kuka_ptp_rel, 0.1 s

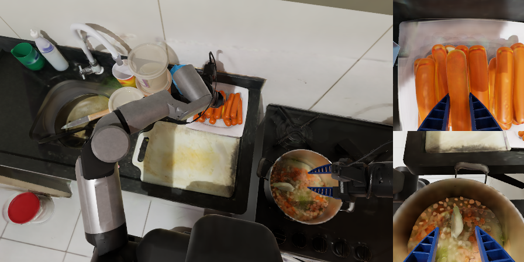R joints 84 -112 -91 -94 32 -82 2, 311 -295 269, 0 64 -76, 100 0 0, 43. L joints 63 173 77 -72 -72 -56 -140, 560 67 215, 41 -16 -90, -1 -99 17, 21. Camera 117 40 1026, 36 7 -93, 18 -98 0

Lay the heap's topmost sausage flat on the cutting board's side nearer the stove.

R: GRIP(44.2)
L: PTP_REL {A1 -1.41, A2 -2.70, A3 0.85, A4 -5.16, A5 0.59, A6 -0.84, A7 1.54}
L: GRIP(17.1)
